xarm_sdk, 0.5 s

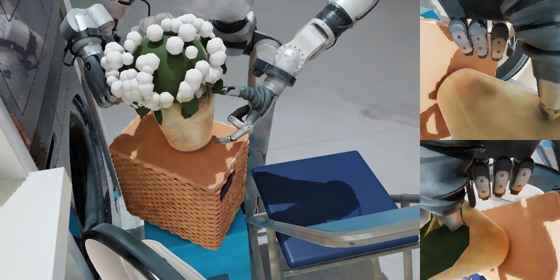R 222 -18 451, -49 73 -47, -85 -29 44, 36, tips -23 -82 130, -24 -134 132, -7 -90 78, 6 -94 73, 21 -99 74. L 204 132 430, 50 -85 15, 51 15 -85, 76, tips -13 54 140, -18 153 140, 3 91 84, 15 95 78, 26 99 74. Camera 698 309 863, -67 -27 -69, -36 93 -1
right.set_servo_cartesian([221.6, -17.7, 451.4, 136.6, 49.9, -106.9])
right.set_gripper_position(340)
right.move_thumb(-23.2, -82.1, 129.8)
right.move_index(-23.5, -134.3, 132.3)
right.move_middle(-7.2, -89.8, 78.0)
right.move_ring(5.7, -94.3, 73.2)
right.move_little(20.5, -99.1, 73.7)
left.set_servo_cartesian([204.2, 131.8, 429.9, -80.0, 30.7, -144.3])
left.set_gripper_position(724)
left.move_thumb(-12.9, 54.2, 139.9)
left.move_index(-18.2, 152.9, 139.7)
left.move_middle(2.7, 90.9, 84.1)
left.move_ring(14.9, 94.7, 77.8)
left.move_little(26.1, 99.3, 74.5)

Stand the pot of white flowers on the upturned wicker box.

right.set_servo_cartesian([222.2, -20.2, 451.4, 136.8, 49.9, -106.4])
right.set_gripper_position(320)
right.move_thumb(-23.5, -81.7, 129.9)
right.move_index(-23.6, -134.6, 132.3)
left.set_servo_cartesian([203.5, 134.5, 429.6, -80.0, 30.7, -144.7])
left.set_gripper_position(714)
left.move_thumb(-13.0, 53.8, 139.8)
left.move_index(-18.4, 153.2, 139.6)
